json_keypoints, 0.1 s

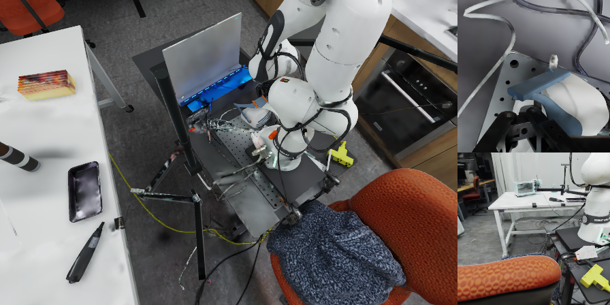R -118 -241 23, 2 23 -97, -37 91 20, 59. Camera 425 199 847, -26 -37 -89, -82 57 0
{"arm": {"points": [-121.0, -267.7, 139.9, -103.6, -276.5, 15.0, -133.0, -204.7, 31.0]}}

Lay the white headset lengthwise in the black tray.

{"arm": {"points": [-120.9, -267.9, 139.8, -110.9, -258.6, 19.0, -125.7, -222.5, 27.1]}}
